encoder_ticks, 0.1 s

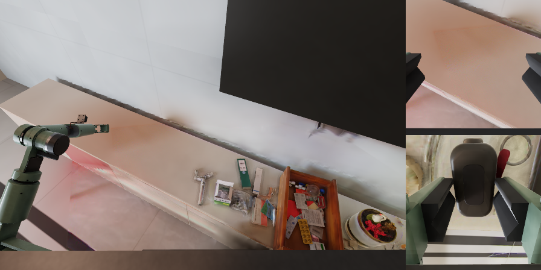R joints 64 -64 -58 -56 46 65 -20, 141 -810 57, -13 -6 -99, -32 -94 10, 32. L joints 71 93 -90 -109 5 80 -17, 670 439 391, 72 -2 -69, 0 -100 2, 75. Torso joints 507. Base. Camera 103 0 1000, 66 -1 -75, 0 -100 1
2780,1325,1388,1409,2566,2789,1821,32,2856,3110,1023,811,2104,2960,1850,75,507,0,0,2048

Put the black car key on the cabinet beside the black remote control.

2784,1324,1387,1416,2565,2785,1818,21,2856,3110,1023,811,2104,2960,1850,75,507,0,0,2048
